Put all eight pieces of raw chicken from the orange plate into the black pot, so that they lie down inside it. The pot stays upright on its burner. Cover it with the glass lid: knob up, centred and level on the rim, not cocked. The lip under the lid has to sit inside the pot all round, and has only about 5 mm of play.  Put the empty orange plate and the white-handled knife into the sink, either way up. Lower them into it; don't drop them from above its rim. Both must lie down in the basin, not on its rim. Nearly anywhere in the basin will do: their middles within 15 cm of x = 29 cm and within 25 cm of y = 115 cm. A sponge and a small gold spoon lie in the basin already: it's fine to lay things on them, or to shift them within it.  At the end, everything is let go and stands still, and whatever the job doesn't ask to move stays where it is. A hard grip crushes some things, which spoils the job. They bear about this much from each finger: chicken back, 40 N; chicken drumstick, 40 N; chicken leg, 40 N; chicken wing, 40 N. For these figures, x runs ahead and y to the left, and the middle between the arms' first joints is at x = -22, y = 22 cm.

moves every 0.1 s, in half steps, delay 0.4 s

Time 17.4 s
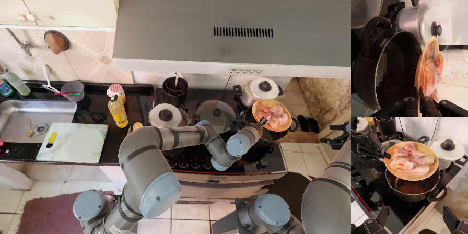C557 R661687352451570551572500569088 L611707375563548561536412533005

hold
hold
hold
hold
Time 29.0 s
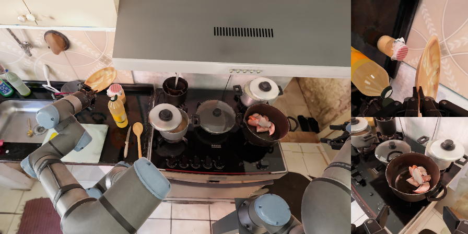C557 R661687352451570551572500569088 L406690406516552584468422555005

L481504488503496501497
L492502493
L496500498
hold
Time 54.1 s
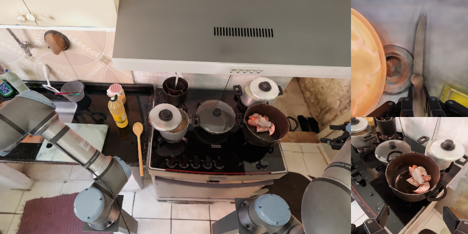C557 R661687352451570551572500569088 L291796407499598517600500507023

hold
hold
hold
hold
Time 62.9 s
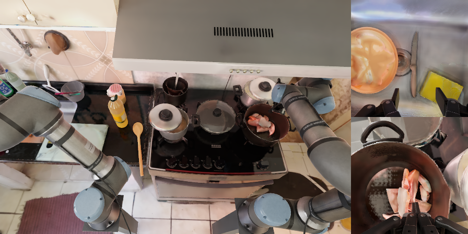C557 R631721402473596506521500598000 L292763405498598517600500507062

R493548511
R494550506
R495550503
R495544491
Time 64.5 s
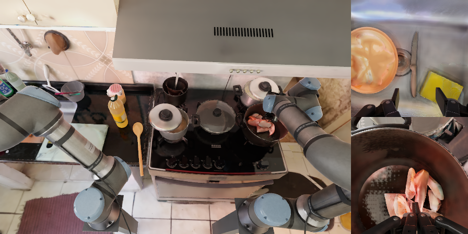C557 R628735399474597505519500598000 L292763405498598517600500507062

R497480467500500500506
R498470476500500500512
R497462483500500500512
R499458489500500500507
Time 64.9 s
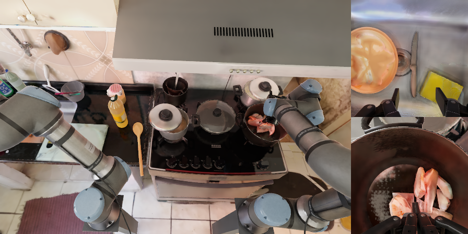C557 R627734394474597505519500598000 L292763405498598517600500507062

R500452496500500500513
R499450498500500500518
R499450498501500502517
R499450498502502503539
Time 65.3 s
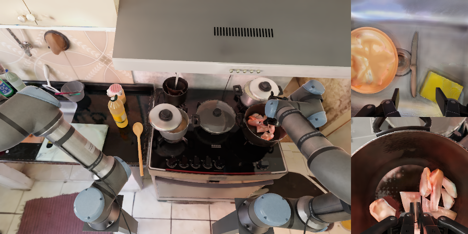C557 R627732391474597505519500598010 L292763405498598517600500507062

R499448498501504506538
R499448498501504506529
R499448498502506508528
R499448498502506508540
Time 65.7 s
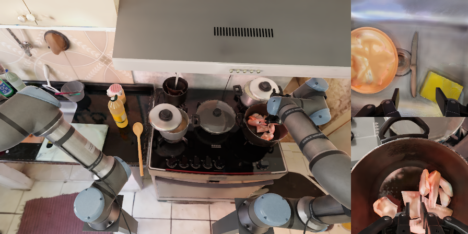C557 R627726391474597505519500598025 L292763404498598517600500507062

R499448498503506510530
R500448500503506510530
R498450501501506511530
R498462501502504508515
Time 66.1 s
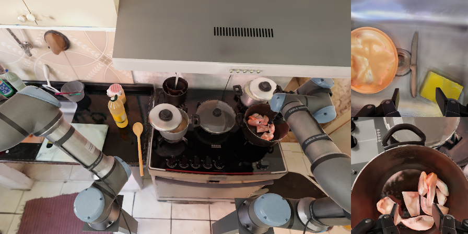C557 R627720391472596506521500598058 L292763404498598517600500507062

R499474498
R499484498
R499492498
R499496498
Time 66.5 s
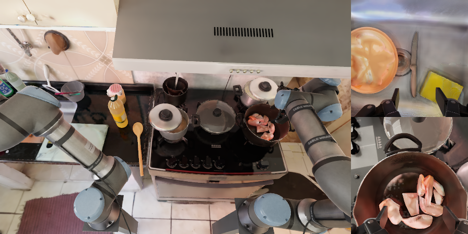C557 R627714391468595508523500597087 L292763404498598517600500507062

hold
hold
hold
hold
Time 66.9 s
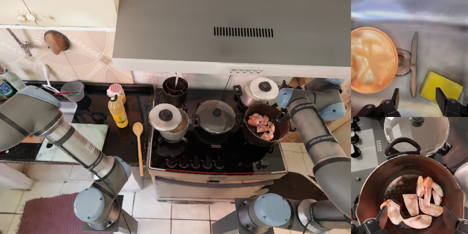C557 R627712391467594508524500597088 L292763404498598517600500507062

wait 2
R487504510
R449510531
R394522560501502502500
R328534586502504503500
R269542596504506507500
R304536576501504506500
R278536566503504510500
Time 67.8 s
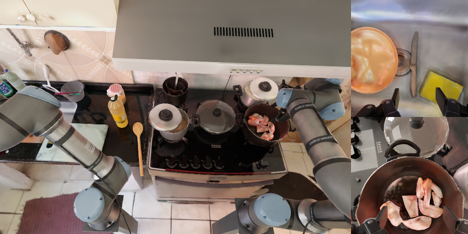C557 R625712392467594509524499597088 L292763404498598517600500507062

R269536550501504511500
R268534537500504512500
R303528522500502512500
R362520512499502507500
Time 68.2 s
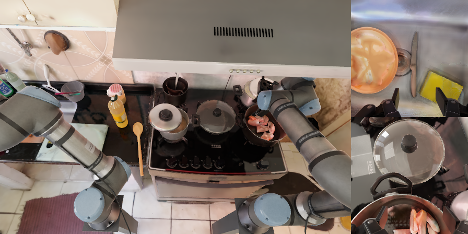C557 R603715402465593511526499597088 L292763404498598517600500507062

R415514504
R454508501
R478506501
R491506500
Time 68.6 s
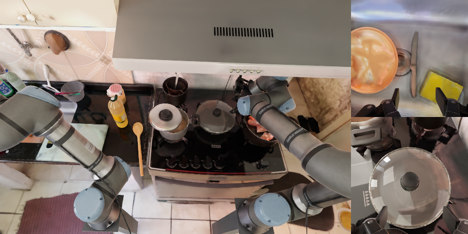C557 R577719408461591512527499596088 L292763404498598517600500507062

R496504500
R498504501
hold
hold
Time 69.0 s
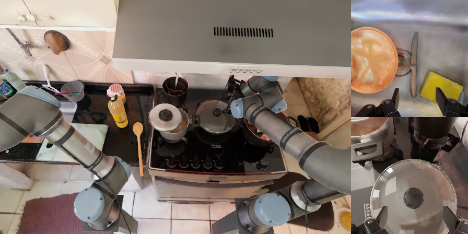C557 R569720408460591512528500596088 L292763404498598517600500507062

hold
hold
hold
R495508503500500500470
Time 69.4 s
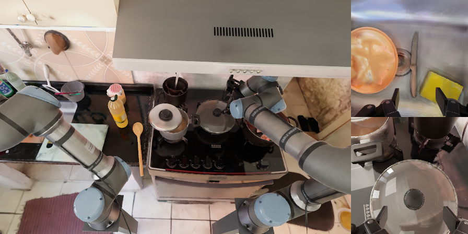C557 R568720408460591512528500596088 L292763404498598517600500507062

R490516506500500500470
R482526508500500500470
R478532510
R475536509500500500485
R475538512
R480542509
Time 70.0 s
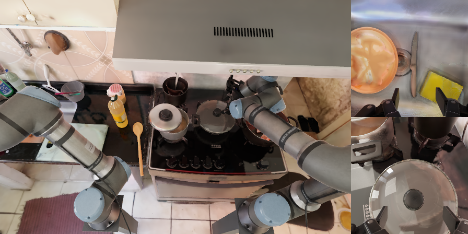C557 R568721408460591512528500596080 L292763404498598517600500507062

R483544507
R489544504
R492544502
R496542500
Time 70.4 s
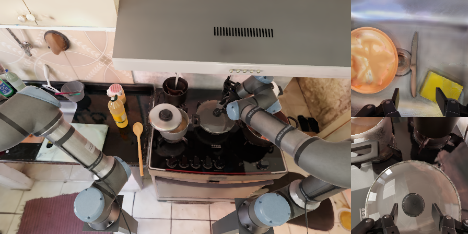C557 R565725410460591512528500596058 L292763404498598517600500507062

R497538499
R499528498500500500460
R500518500500500500460
R500510500500500500460
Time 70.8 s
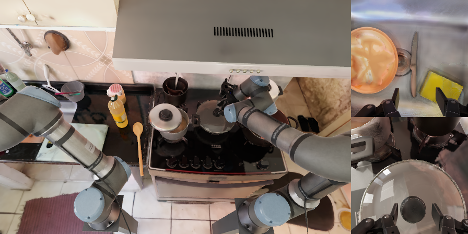C557 R564731410460591512528500596058 L292763404498598517600500507062

R500506500
R500504500500500500460
R500504500500500500460
R499502498500500500460
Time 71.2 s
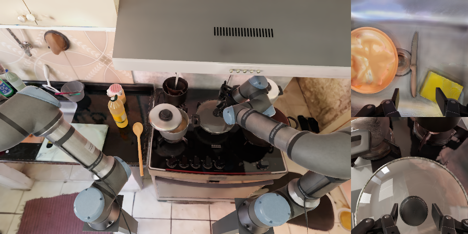C557 R564734410460591512528500596050 L292763404498598517600500507062

R499502498498500501460
hold
hold
hold
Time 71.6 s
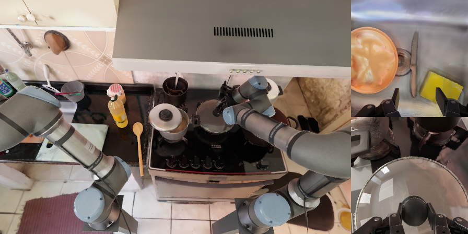C557 R564735410460591512528500596041 L292763404498598517600500507062

hold
R498494504
R496484509
R493480520
R489478529
R485476538
R484480541
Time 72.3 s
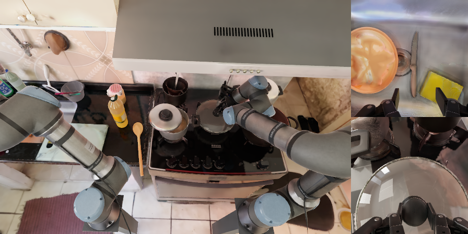C557 R563735410459591512528500596042 L292763404498598517600500507062

R483482544
R483482547
R483482547
R483482547
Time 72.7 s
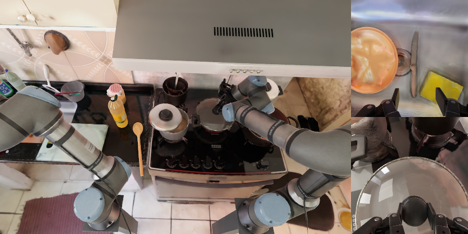C557 R563733413460591511528501596042 L292763404498598517600500507062

R483482547
R483484547
R482482545
R482478545
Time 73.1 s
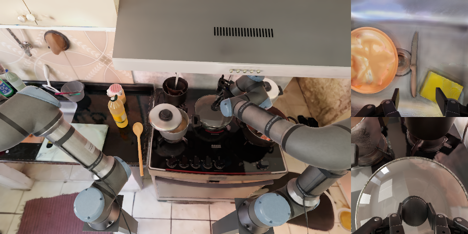C557 R561731418460591511528501596042 L292763404498598517600500507062

R485472538
R488464532
R489458522
R493452513
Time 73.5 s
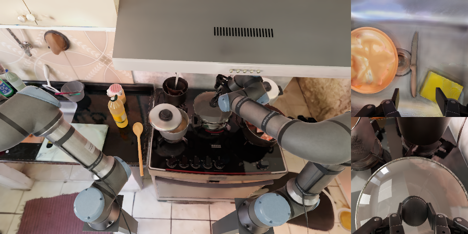C557 R559730424460591511528501596042 L292763404498598517600500507062

R495450507
R496446505
R498442504
R498442504
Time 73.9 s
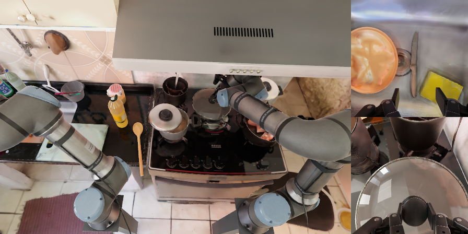C557 R557726428460591511528501596042 L292763404498598517600500507062

R498440501
R498440501
R498440501
R498442501
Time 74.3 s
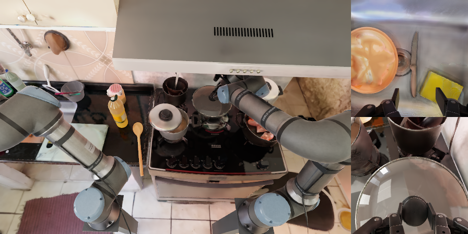C557 R557721428460591511528501596042 L292763404498598517600500507062

R498442501
R498442501
R498442501
R498440501
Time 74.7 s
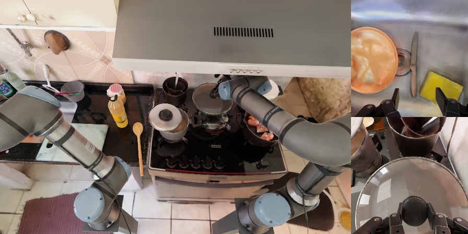C557 R557715428460591511528501596042 L292763404498598517600500507062

R498440501
R498440501
R498442501
R498442501
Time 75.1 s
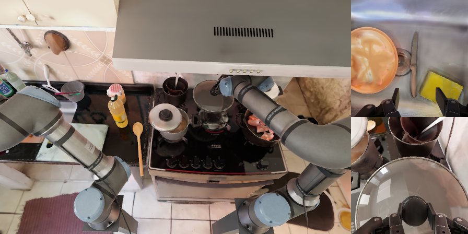C557 R557710428460591511528501596042 L292763404498598517600500507062

R498454501
R498466501
R498476501
R497484499
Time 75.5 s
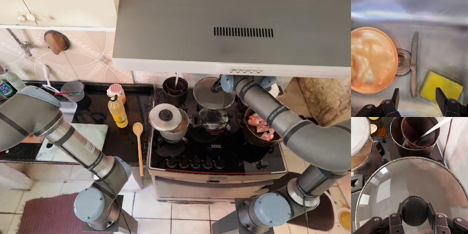C557 R557704428460591511528501596042 L292763404498598517600500507062

R499488498
R499494498
hold
hold
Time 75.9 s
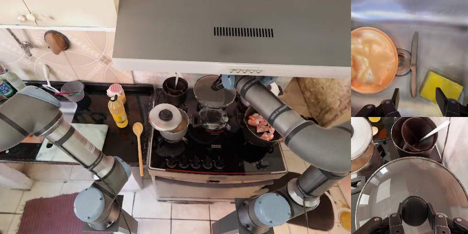C557 R557700429460591511528501596042 L292763404498598517600500507062

hold
hold
hold
R500504500
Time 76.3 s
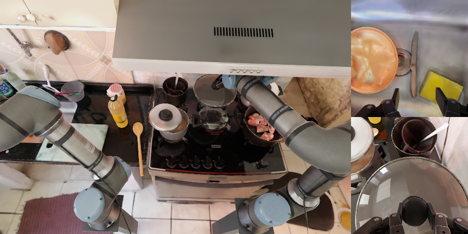C557 R557698428459591511528500596042 L292763404498598517600500507062

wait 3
R525502495
R588500480501500497490
R675500452
R760496411500500496490
R725496419
R759498381
R689498404
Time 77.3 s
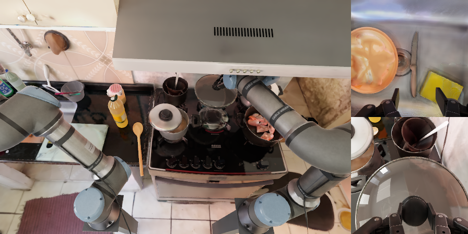C557 R560699428460591511528500596042 L292763405498598517600500507062

R714500370
R715502344499500503490
R671502369
R654502362502500503490
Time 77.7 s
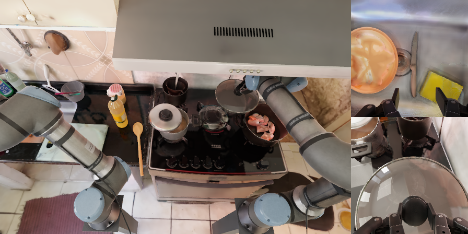C557 R589699418461591511528500596042 L292763405498598517600500507062

R615502387
R578500419
R548500447
R524500470
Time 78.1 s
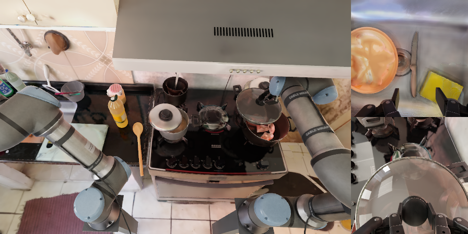C557 R614699402461591511528500596042 L292763405498598517600500507062

R512498484
R505498493
R502498496
hold
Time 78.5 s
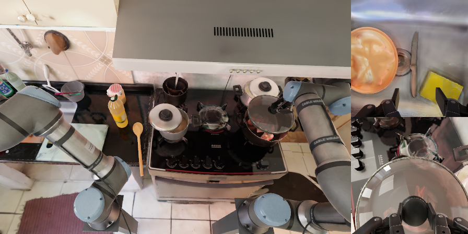C557 R625700392460591512528500596042 L292763405498598517600500507062

hold
hold
hold
hold
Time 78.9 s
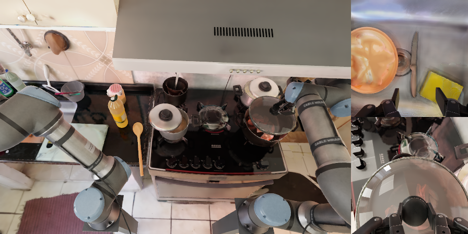C557 R626700390460591512528500596042 L292763405498598517600500507062

R500510500
R498520501
R498530501
R498538501
R498542501
R498544501
R498540501
R500536500
R501534502
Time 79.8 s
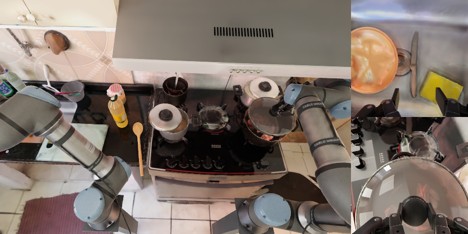C557 R626702390460591512528500596042 L292763405498598517600500507062

R501532502
R501530502
R501530502
R500528500
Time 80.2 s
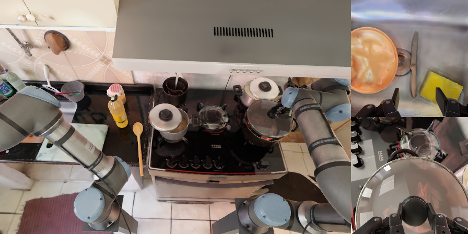C557 R625707390460591512528500596042 L292763405498598517600500507062

R500528500
R500528500
R501528502
R501522502498500501525
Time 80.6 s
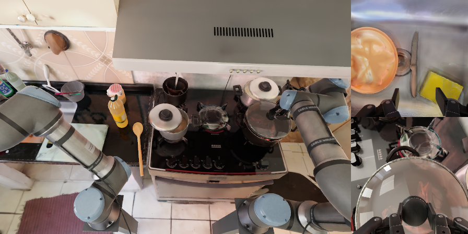C557 R625710390460591512528500596042 L292763405498598517600500507062

R501516502498500501525
R501510502498500501525
R500506500500500500525
R500506500500500500520
